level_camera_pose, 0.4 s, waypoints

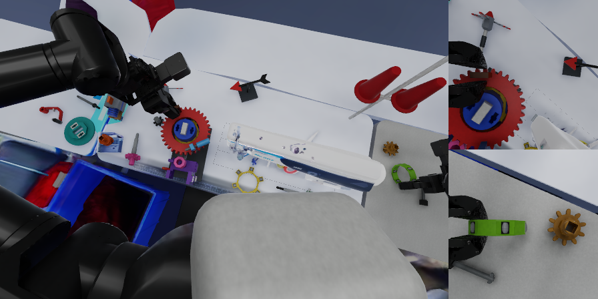R 678 835 36, 0 100 0, 99 0 16, 19. L -157 668 272, 24 97 11, 41 0 -91, 20. Camera 863, 0 98 20, 100 0 0
R669709259500600500599500516019 L461667318524597511541500409020

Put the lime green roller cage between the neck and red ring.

R650672277473594518595523521005 L461667318524597511541500409021
